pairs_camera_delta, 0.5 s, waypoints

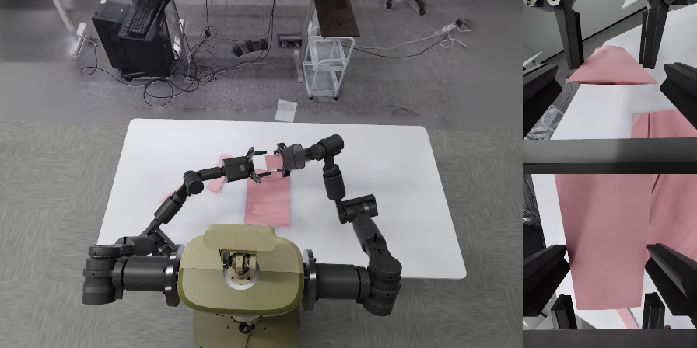R 72 -56 1353, -35 5 94, 18 98 1, 66. L 32 -50 1339, 91 -19 36, 20 98 2, 78. Camera 1379, 2 -46 -89

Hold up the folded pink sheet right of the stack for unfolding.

R: position x=+0 y=+0 z=+0 rotation rx=+0.0 ry=+0.0 rz=+0.0 grip=-3 | L: position x=+4 y=-1 z=+4 rotation rx=-0.2 ry=+0.0 rz=+0.0
